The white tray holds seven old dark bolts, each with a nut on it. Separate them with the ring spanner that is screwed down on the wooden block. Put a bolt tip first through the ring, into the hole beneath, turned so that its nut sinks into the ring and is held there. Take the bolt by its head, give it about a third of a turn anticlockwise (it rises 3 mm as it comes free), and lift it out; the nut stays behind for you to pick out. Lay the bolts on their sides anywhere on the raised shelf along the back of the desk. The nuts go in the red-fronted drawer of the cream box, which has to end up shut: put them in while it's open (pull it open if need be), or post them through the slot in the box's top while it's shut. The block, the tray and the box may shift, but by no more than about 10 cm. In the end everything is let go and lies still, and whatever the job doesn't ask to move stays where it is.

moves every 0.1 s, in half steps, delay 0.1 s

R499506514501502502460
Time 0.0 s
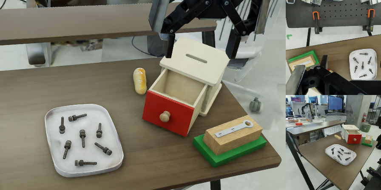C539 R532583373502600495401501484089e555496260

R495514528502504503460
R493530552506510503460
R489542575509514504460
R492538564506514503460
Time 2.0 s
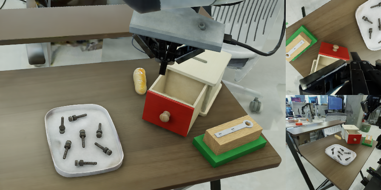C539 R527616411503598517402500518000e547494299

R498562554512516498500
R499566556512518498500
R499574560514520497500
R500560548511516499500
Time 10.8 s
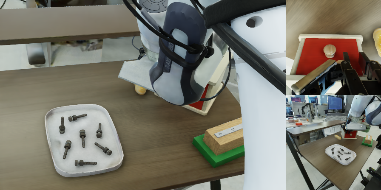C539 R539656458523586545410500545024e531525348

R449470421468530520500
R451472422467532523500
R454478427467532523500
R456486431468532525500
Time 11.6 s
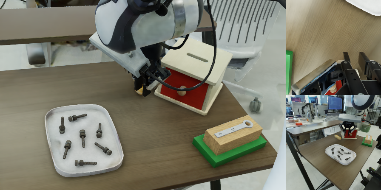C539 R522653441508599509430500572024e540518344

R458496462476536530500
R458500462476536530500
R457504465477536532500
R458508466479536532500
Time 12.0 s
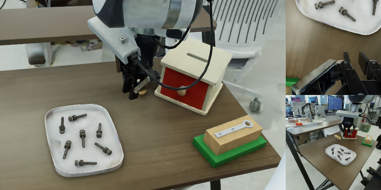C539 R514652435492600495444499583024e544518344

R456510467480536534500
R456512467480536534500
R457514465482538533500
R456516463483538535500
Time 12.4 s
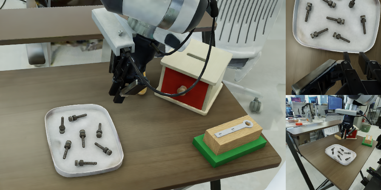C539 R506652431471595489460499592024e548519345

R456518458485538534500
R457520460487538535500
R458526462492538534500
R456530463494538533500
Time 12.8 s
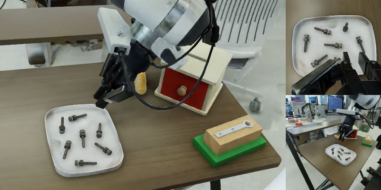C539 R496653427447584489479500598024e554521347

R457540465494538531500
R461544467495536528500
R474542474497528520500
R484544479497520511500
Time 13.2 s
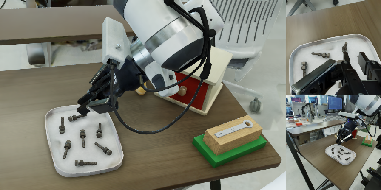C539 R488656424432573497494499600024e559524348

R491542484497514504500
R493540488497510499500
R494538490498508497500
R500530491498506497500
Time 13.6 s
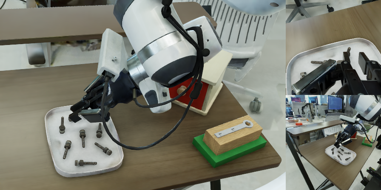C539 R485660422428569500500499600024e562528351

R502528495497506495500
R503530496499506494500
R501532497499506494500
R500534496499504494500
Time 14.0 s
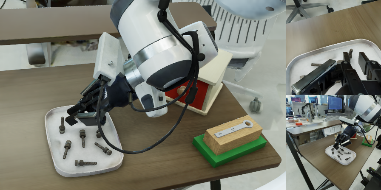C539 R483662422427569501500499600024e562530352

R502532495499504494500
R505528497499504494500
R507524496498504492500
R508522498498506492500
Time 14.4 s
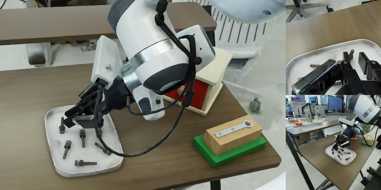C539 R482663422427568501500499600024e563531353

R507520496498504492500
R509520495498504492500
R506518494496504493500
R505514493497504495500
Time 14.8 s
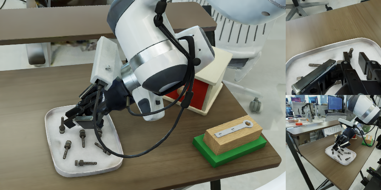C539 R482665422428569502501499600024e562532353

R506510494497502495500
R506504494
R504500495
R505498497
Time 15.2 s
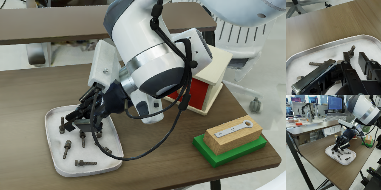C539 R483666422429571502502500600024e562532354

R503496498
R503494498
R503494498
R503494496
R503496496
R502498495
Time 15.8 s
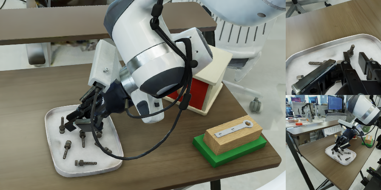C539 R483666422429571502503500600024e561532354

R500500496
hold
hold
hold
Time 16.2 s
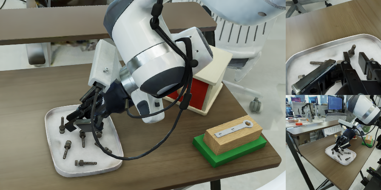C539 R483666421430571502502500600024e561532353

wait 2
R496502500
R492506502
R488508502
R486512503
R484514504
R483516507
R485518511
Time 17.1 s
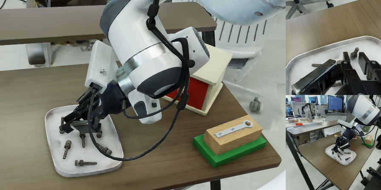C539 R481666420430571501501500600024e560532354

R485522513
R488524516
R491526517
R492526518
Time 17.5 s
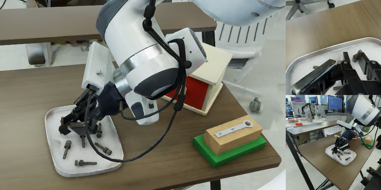C539 R480667420430572500501501600024e559532354

R492526518
R492522518
R492520518
R492516518
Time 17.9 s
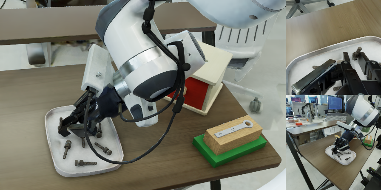C539 R480668420430571500501501600024e559533355

R494516517
R494516517
R494516517
R494514515
R494510510
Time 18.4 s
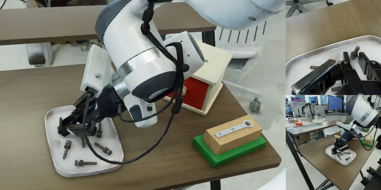C539 R480670421430571501502501600024e559535355

R497504506
R497500504
R498496501
R499494498
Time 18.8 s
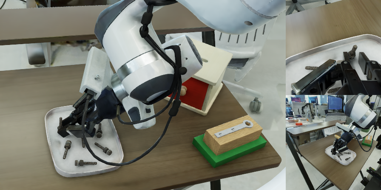C539 R479671422430571501502500600024e559536356

R499494498
R501496497
R501496497
R503496496
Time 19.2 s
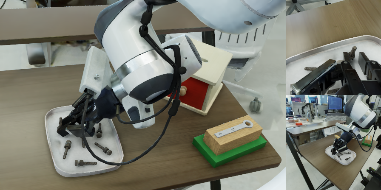C539 R479671422430571502502500600024e559536356

R503496496
R503496496
R503498496
R502498495
R500498491
R500496491498500501476
R502496492498500501476
R503496494498500501480
R504496495498502501488
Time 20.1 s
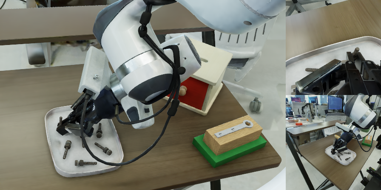C539 R479671422430571501502500600012e559536356

R504496495498502501488
R504496495498502501488
R502482495500500500490
R502468495499500498490
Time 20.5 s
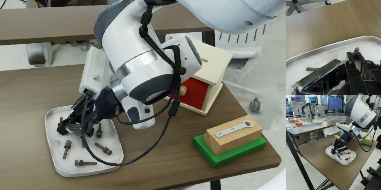C539 R479671422429571501502500600012e559536356

R501466497499500482490
R501468497498500469490
R500474496499498453490
R498480497498498444490
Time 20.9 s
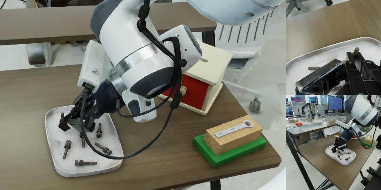C539 R480667422434575501502500600012e556531354

R496480497499498441490
R499480498502500442490
R504484500503500443490
R509486500501500444490
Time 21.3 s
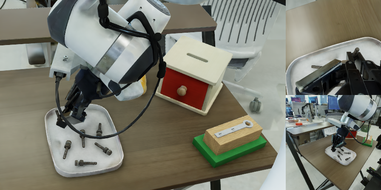C539 R479665421457590499500501600012e538524348

R512490500499500445490
R509490500499500445490
R505494504499500445490
R500496509500500447490
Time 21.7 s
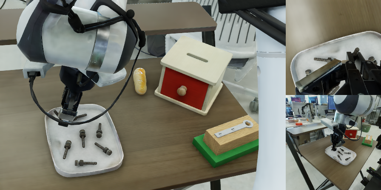C539 R481663420486599500500500600012e522521340

R500502512501498444490
R500508516500498443490
R500516521501498440490
R498520524502498439490
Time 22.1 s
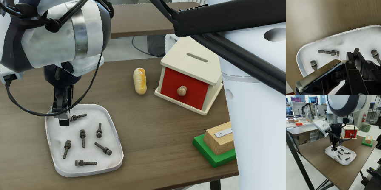C539 R482662418512599498500502600012e511523336

R497522527504496438490
R495522528506496437490
R493520529507496434490
R492518530507494434490
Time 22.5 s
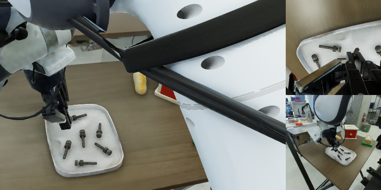C539 R483664418536593497500503600012e502530334

R491516533508494436490
R489516534508492441490
R488518532507492452490
R487520530509494463490
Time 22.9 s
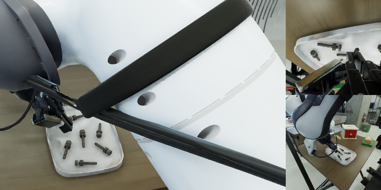C539 R484666418562578498500503600012e492544334

R487516526508494473490
R488512523508494482490
R486510520507494487490
R486508515506494490490
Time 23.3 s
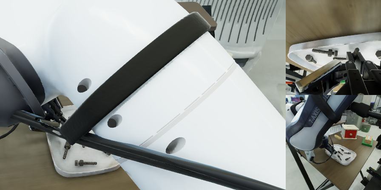C539 R484670420568574499499502600012e488552335

R486504512504494491490
R485502511504496491490
R487498510504496491490
R487498510504496491490
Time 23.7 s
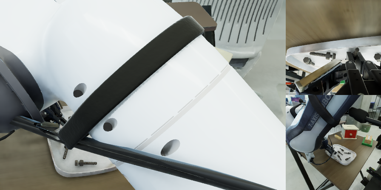C539 R484671421568573499499502600012e488554335

R487498510505496493490
R486498508505496493490
R488500507503496494490
R490500503503496494490
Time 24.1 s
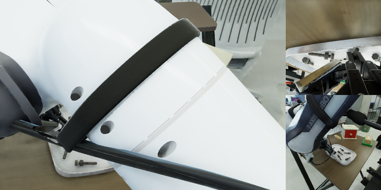C539 R483670421569572500499501600012e488555335

R495500503
hold
hold
R504498500
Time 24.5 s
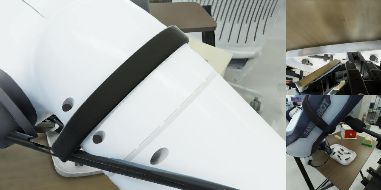C539 R482671422571570502497500600012e486557335

R503498498
hold
hold
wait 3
R500500496498500501514
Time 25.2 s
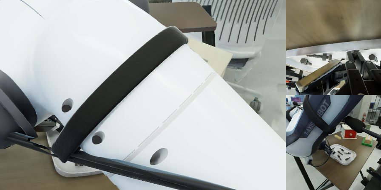C539 R482671422571570502497499600012e486557335

R500498496498500501511
R501498497498500501510
R501498497
R500484496497500504500
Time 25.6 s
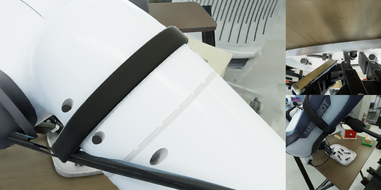C539 R482671422571570502497499600023e486557335

R500472496
R500470496498500517500
R498476497496500530500
R498484497498498545500
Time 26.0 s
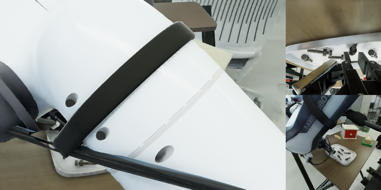C539 R482668422570572502498499600022e487553335

R499492494495500556500
R501494490494500563500
R502492487495500565500
R499492487495500565500
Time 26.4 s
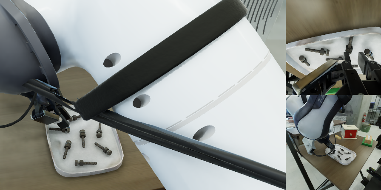C539 R482667424548588502497500600022e495540335

R498490485497502564500
R498490488497502564500
R500488491499500563500
R503488496500500562500
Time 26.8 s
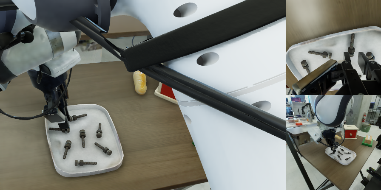C539 R481667422519598499497501600022e507529338

R504488500500502562500
R506488503501502559500
R508488507501502559500
R510488510503502558500
